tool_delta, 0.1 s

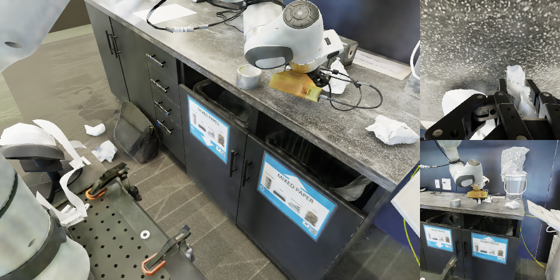R 312 447 744, 37 79 50, -81 1 59, 29. Camera 480, 0 68 74, 100 0 0

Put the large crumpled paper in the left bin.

R489500465500500500472
